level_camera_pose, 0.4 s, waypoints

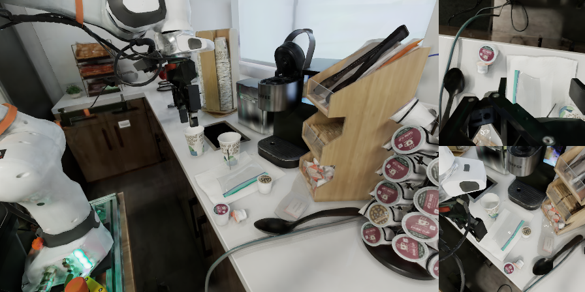R -102 219 534, 2 98 -18, -48 17 86, 72. Camera 477, -5 49 87, 100 9 0
R474555384502598482452517586072

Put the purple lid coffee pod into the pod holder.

R490588358524597499488504599072
